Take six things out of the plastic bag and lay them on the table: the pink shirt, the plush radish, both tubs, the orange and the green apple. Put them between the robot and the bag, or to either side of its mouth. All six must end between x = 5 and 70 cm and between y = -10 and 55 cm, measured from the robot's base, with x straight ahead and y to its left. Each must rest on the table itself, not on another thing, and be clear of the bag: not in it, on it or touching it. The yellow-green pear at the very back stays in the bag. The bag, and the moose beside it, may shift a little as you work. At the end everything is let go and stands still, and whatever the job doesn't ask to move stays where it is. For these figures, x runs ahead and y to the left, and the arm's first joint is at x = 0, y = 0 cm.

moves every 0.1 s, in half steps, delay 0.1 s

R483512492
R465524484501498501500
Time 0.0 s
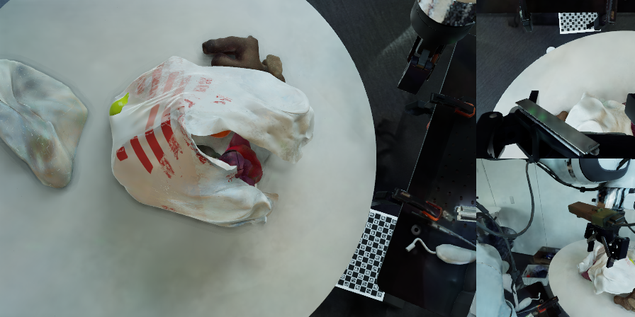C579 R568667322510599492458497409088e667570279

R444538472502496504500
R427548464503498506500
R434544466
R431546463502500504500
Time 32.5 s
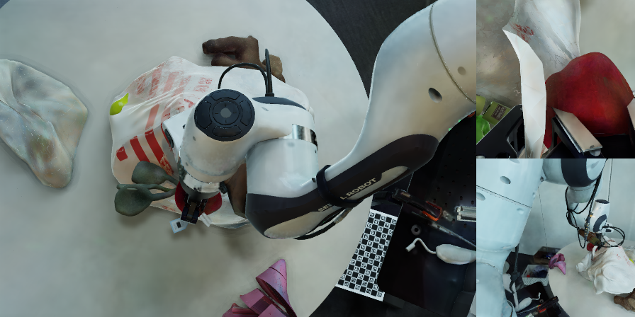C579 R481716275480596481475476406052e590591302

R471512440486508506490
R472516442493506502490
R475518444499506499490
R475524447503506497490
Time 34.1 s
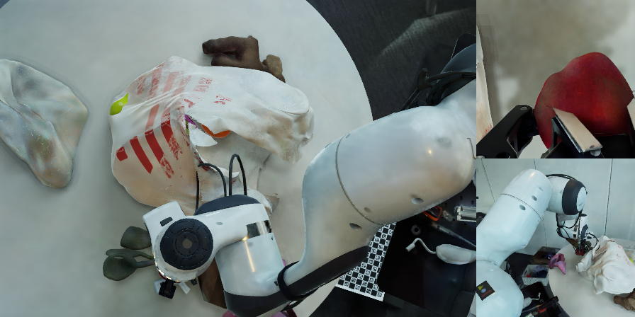C579 R470744245484598490469485406052e573614281

R494530503505502491490
R496524504505502494490
R497518506505500494490
R499514507505500494490
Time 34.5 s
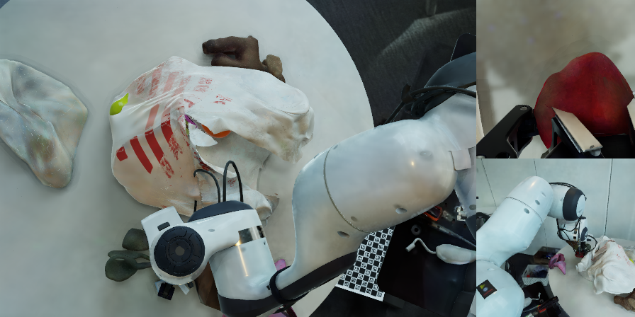C579 R470750245486599492468488406052e571620280

R500510508504500493490
R500510508503502494490
R500510508503502494490
R502510510503502494490
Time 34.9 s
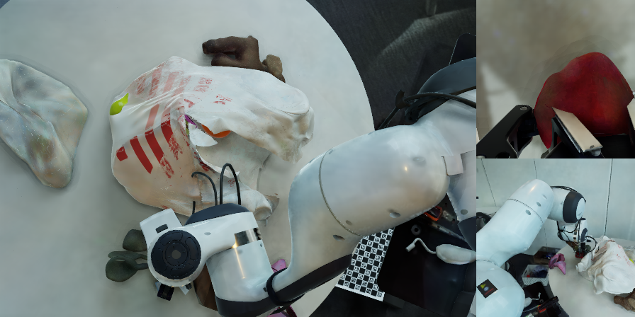C579 R469752245487599492468489406052e570622279

R505510510503502494490
R505510510
R505510510501500496536
R506510508501500496536
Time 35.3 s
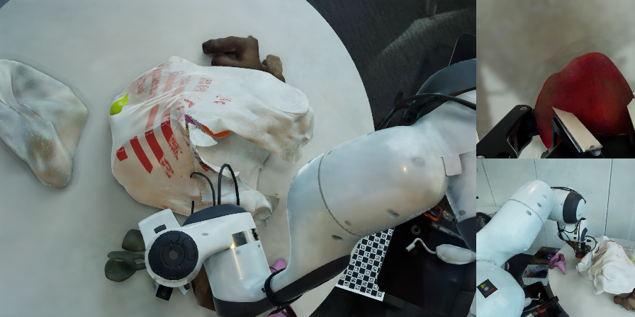C579 R469752245488599493468489406052e570623279

R507510510501500496536
R506506508503500497528
R502498507503500497519
R500490503501500499510
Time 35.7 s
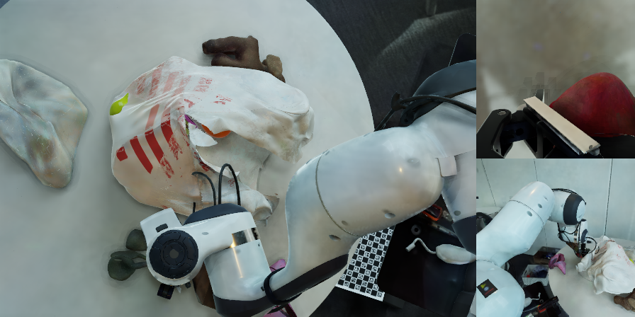C579 R469755245489599493468490406083e569624279

R501488501
R501492501
R504494501
R504494501
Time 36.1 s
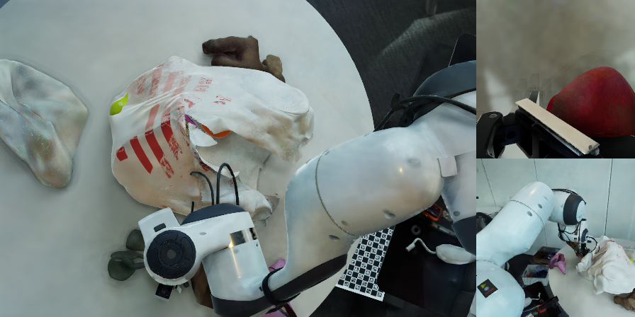C579 R469754246489599494468490406088e569624279

R504494501
R504494501
R504494501
R504496501
R506498500
R506498500
R506500500
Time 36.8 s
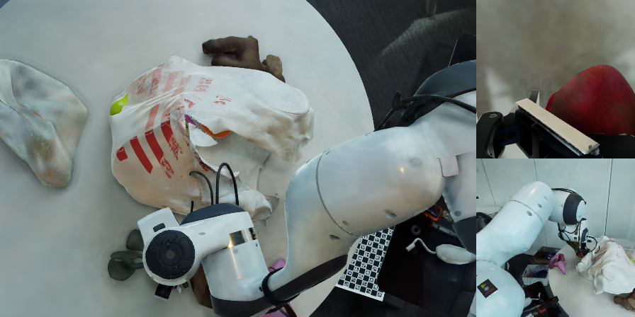C579 R469753246489599494468491406088e569624279

R506500500
R504500501
hold
hold
hold
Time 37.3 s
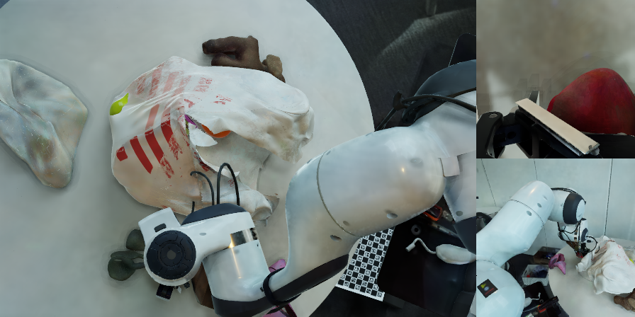C579 R469753246490599494468491406088e569623279

R500476500499500501500
R500454500496502504500
R500426506496502507500
R505408510493504510500
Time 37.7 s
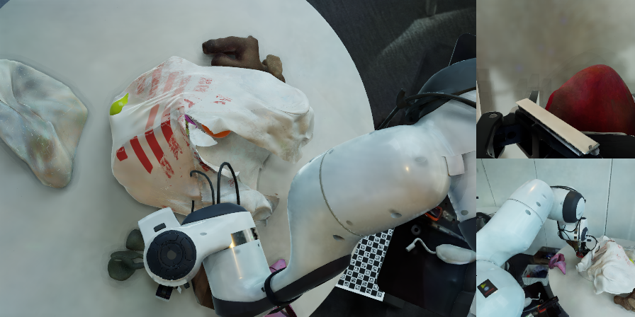C579 R469750246489599494468491406088e570621279

R509402519489506509500
R517404526486508509500
R523412537482510508500
R527418544479510508500
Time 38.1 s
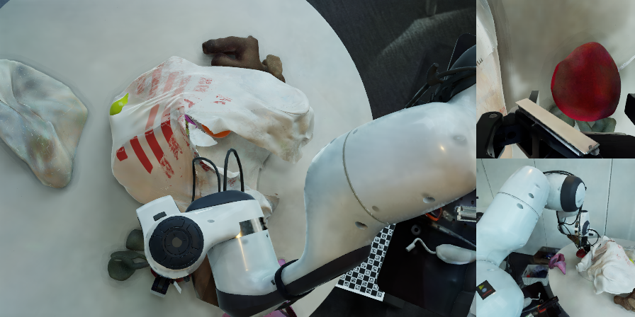C579 R469736250484598492465487407088e575610282

R529428551478510506500
R529436554478508506500
R527446556480508506500
R527454556485508508500
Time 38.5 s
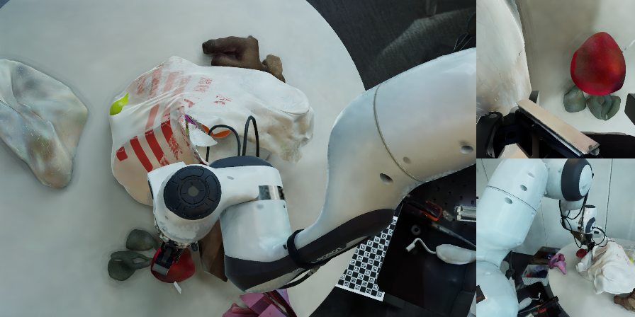C579 R473725261481597484460478411088e581599291

R528462561494510503500
R529468568503512500500
R525472561507510498500
R525480567511512497500
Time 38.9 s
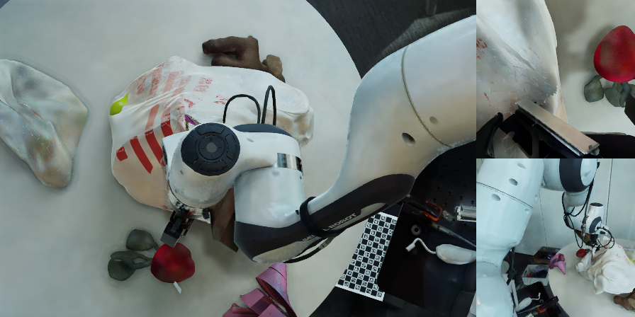C579 R478721272481597486455478413088e586594295

R527486574514514494500
R528490581518516492500
R526496584521516492500
R524500585522516491500
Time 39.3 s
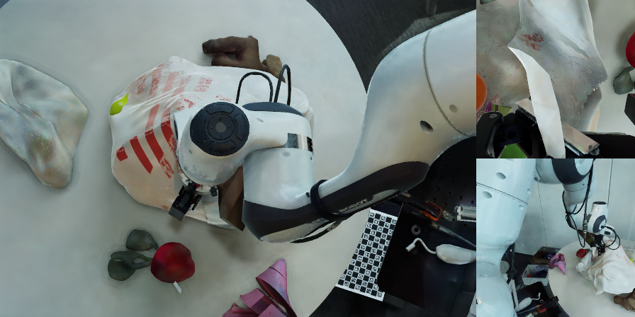C579 R482720283483598493449486415088e589591295

R521504574521514492500
R514512565519512491500
R508520559519512491500
R502526551521510487500
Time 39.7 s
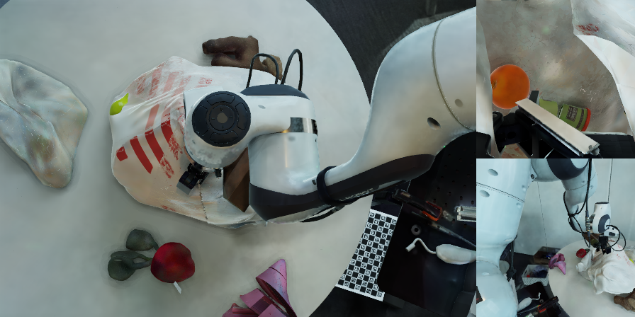C579 R486721296488599505443497418088e590589293

R495532544522508482500
R483540536523506481500
R470546532523504481500
R464542521517502488500
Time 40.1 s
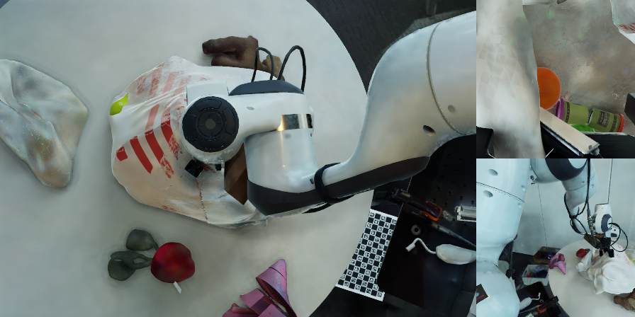C579 R491724303499599515440511421088e588591292

R460544520515502490500
R461542518515502490500
R463540520515502490500
R464534513512502492500
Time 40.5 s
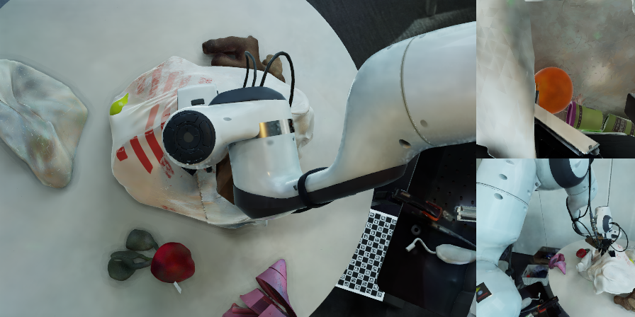C579 R491728307506597522440521423088e584596290

R464534510511500494500
R465532508510500495500
R466532510511500494500
R466532510511500494500
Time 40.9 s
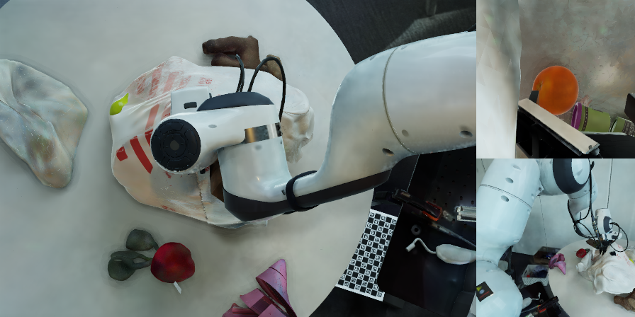C579 R490731309511596526440527425088e581600289

R468532508510500495500
R468526505508500497500
R469522501506500500500
R470518500
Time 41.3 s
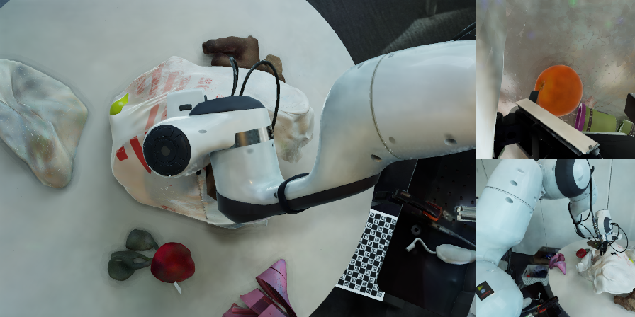C579 R489733310513595528440530426088e579602288

R472516498
R473516500
R473516500
R474514498
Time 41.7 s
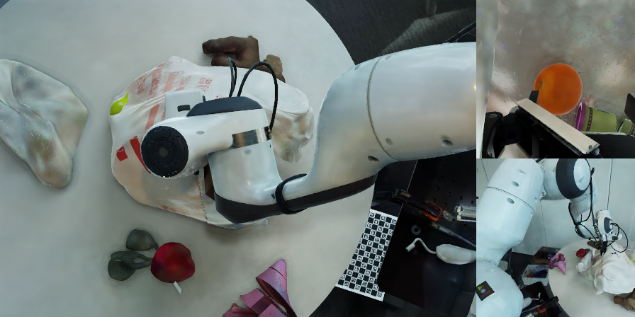C579 R489734310513595529440531426088e578603288

R480508498
R486502498
R493498499
R497496500
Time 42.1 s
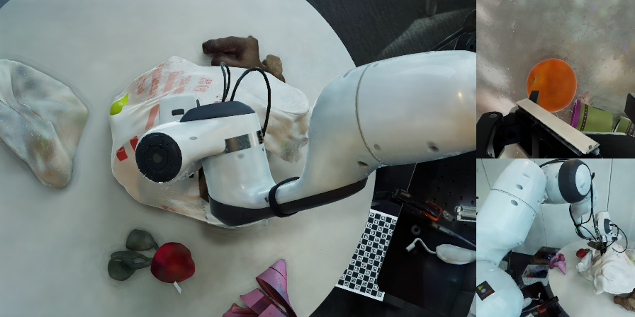C579 R486736310513595530440531426088e577606288

R501496499
R503498500
R504498498
R504498498
R504498498
R504498498
R504498498
R504498498
R504498498
R504498498
R504498498
R506498500
R504498501
R504498501
R503498500
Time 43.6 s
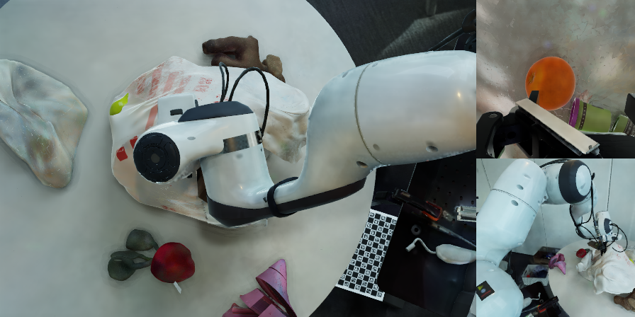C579 R485736310513595530440531426088e576606288

R503496500
hold
hold
hold
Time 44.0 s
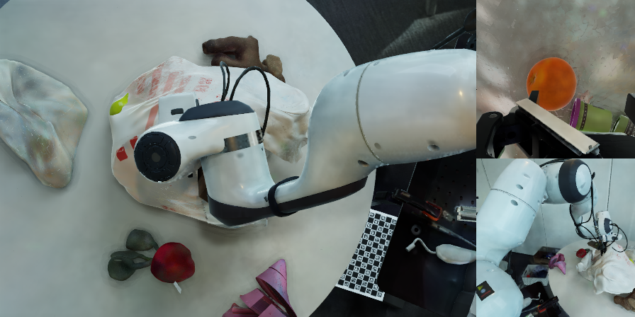C579 R486735310513595530440531426088e577606288

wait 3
R500502511498496496500
R502504521496492493500
R504504531491488489500
R504504537491486486500
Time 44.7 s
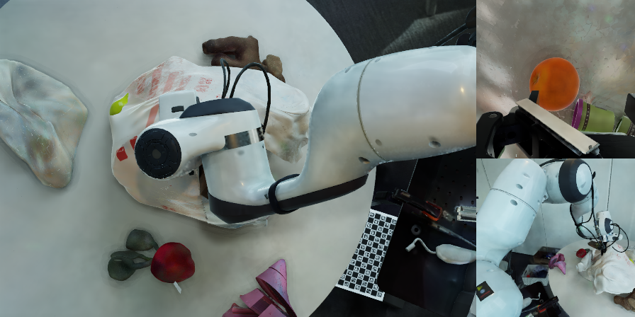C579 R487735312514595529442531425088e577606289

R503506535490484485500
R498510531487484485500
R497524527488488486500
R497538524490492490500
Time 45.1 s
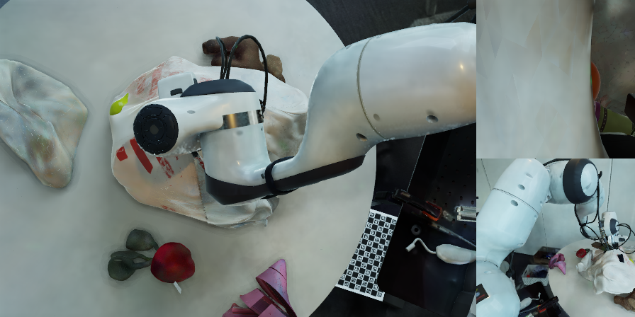C579 R489735318518595527449532420088e577606293

R496558519491496495500
R498572511493498496500
R493580507493498499500
R490584507494498500500
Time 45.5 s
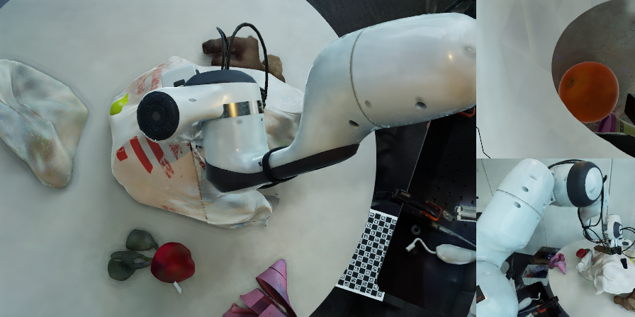C579 R492740322521594526452533418088e576608296

R488580510
R486574512
R481554509
R476536508
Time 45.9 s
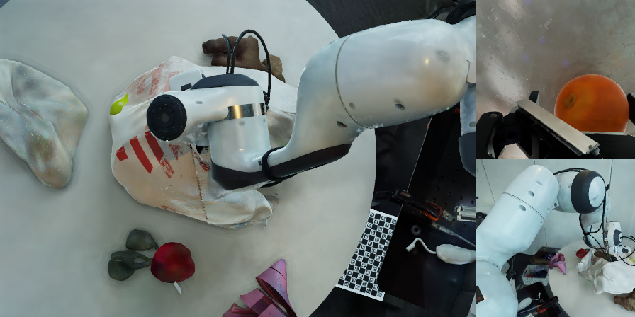C579 R495750323522595524453532418088e573613297

R475524507
R475518504
R477516504497498503460
R477518504497498503460
